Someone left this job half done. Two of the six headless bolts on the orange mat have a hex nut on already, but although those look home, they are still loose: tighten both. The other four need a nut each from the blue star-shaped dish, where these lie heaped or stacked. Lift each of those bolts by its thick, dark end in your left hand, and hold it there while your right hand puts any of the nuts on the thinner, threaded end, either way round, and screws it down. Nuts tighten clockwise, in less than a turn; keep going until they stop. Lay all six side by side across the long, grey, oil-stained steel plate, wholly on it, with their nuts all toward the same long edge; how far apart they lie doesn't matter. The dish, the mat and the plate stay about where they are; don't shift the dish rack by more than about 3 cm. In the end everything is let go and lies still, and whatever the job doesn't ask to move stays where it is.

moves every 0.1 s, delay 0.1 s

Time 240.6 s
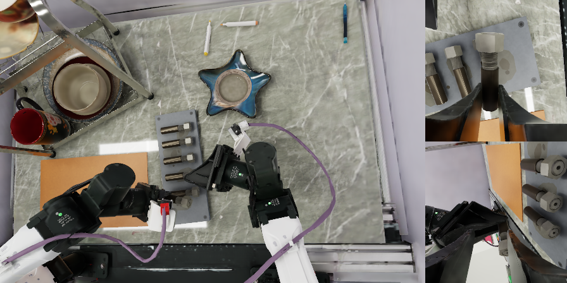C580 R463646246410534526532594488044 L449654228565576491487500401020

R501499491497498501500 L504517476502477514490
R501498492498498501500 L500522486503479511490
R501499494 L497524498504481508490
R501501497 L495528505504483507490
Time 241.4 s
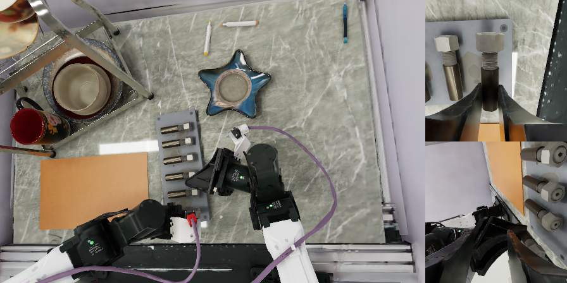C580 R464645244409534523532594486044 L451663218552585501508496400020

L497517506505495502490
L496515505505495502490
L496515505505495502490
L496515505505495502490
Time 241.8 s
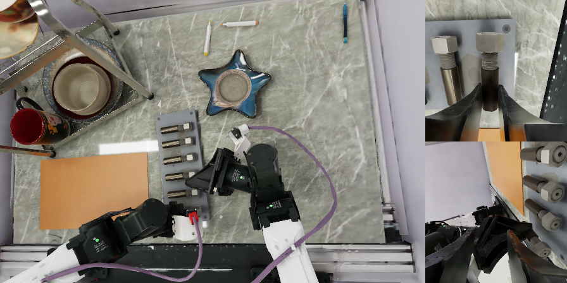C580 R464645244409534523532594486044 L452666219552585502509496400020

L496515505505496502490
L495514505504496502490
L495511505504496502490
L495509505505496502490
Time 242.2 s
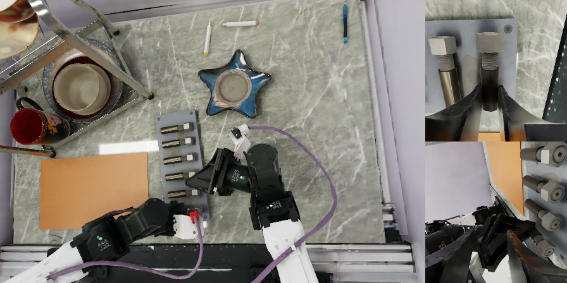C580 R464645244409534523532594486044 L452668219552585502509496400020

L496508503505496502490
L496508503504496502490
L494509504504496502490
L495507503504496502490
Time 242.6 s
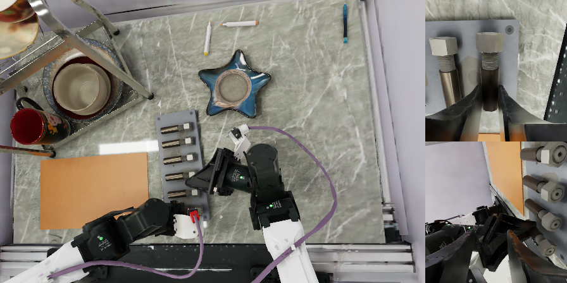C580 R464645244409534523532594486044 L451669219552585503510497401020

L497504503503497502490
L500500503
L501499503
hold
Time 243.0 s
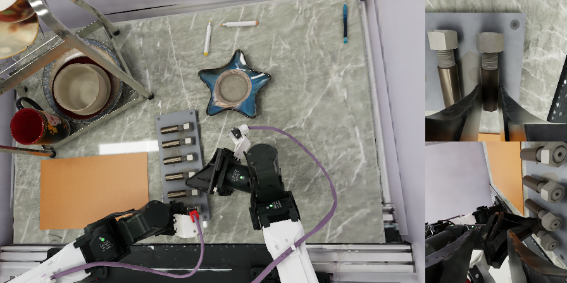C580 R464645244409534523532594486044 L450670220550586507513500401020

hold
hold
hold
L501499500500501499519
L501499500500501499519
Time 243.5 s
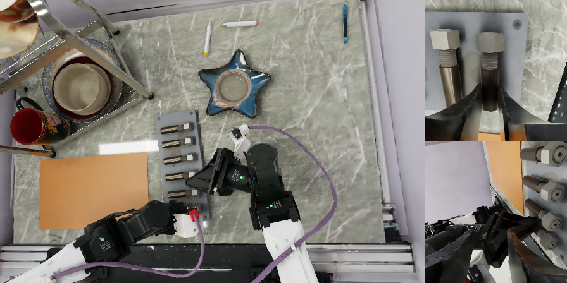C580 R464645244409534523532594486044 L450670220550586507513501401020

L501499499500501499518
L499500498
L498501497
L497501498
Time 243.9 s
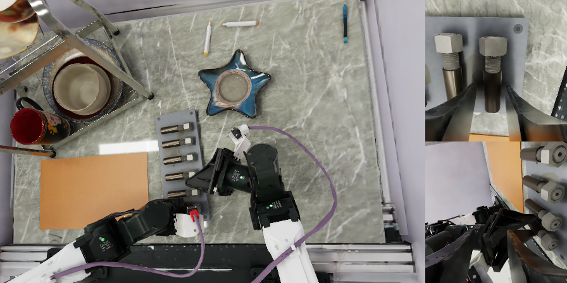C580 R464645244409534523532594486044 L451670220552585508513502401038

L497501497
L497499498
L497497497
L495489498
L493481498
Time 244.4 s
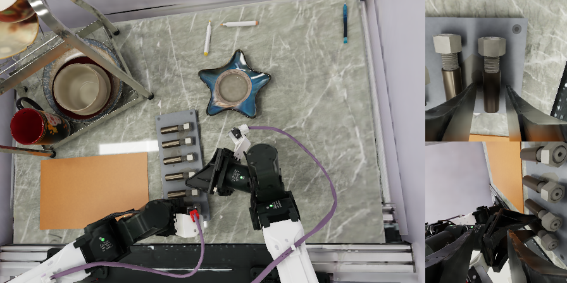C580 R464645244409534523532594486044 L451670220552585508513501401038

L492470498
L493460498
L493456499
L490459498
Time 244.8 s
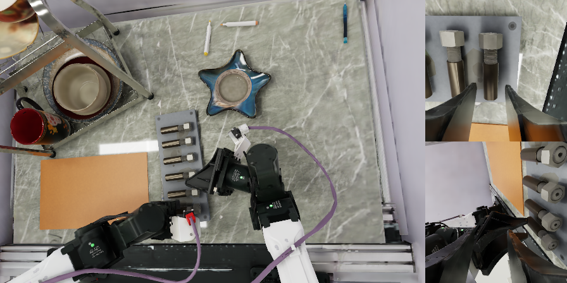C580 R464645244409534523532594486044 L450663220552585508513501401038

L488468497499500503500
L486476497499500504500
L487486498499500504500
L489492499499500503500
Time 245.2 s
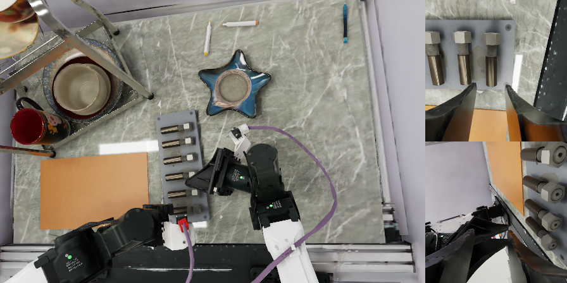C580 R464645244409534523532594486044 L450653219553585507512501401038

L492495500
L494495501
L496494502
L496494503
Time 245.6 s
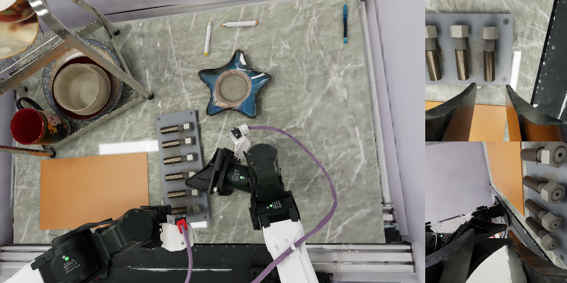C580 R464645244409534523532594486044 L448653218551586506512500401038

L497494502
L499494502
L500497501
hold
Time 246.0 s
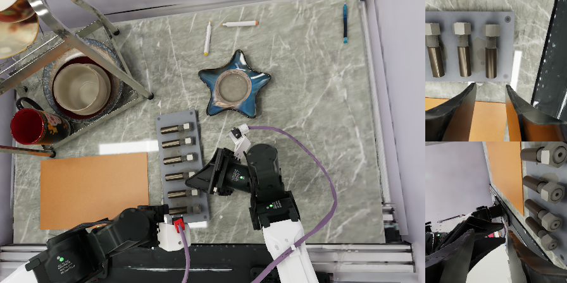C580 R464645244409534523532594486044 L448652219551586507513501401038

hold
hold
hold
hold
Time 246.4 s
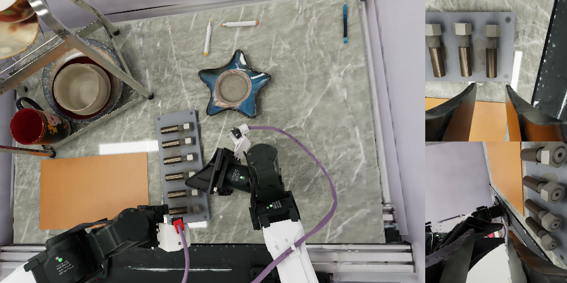C580 R464645244409534523532594486044 L448651219551586507512501401038

hold
hold
hold
hold
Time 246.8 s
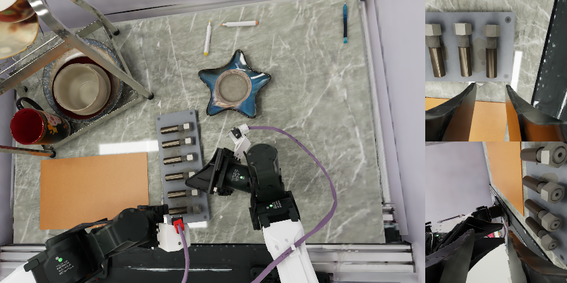C580 R464645244409534523532594486044 L448651219551586507512501401038

hold
hold
hold
hold
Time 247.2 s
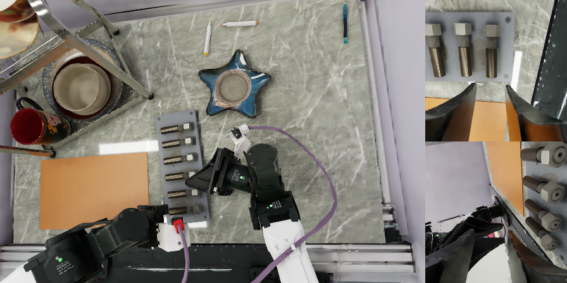C580 R464645244409534523532594486044 L448651219551586507512501401038

done
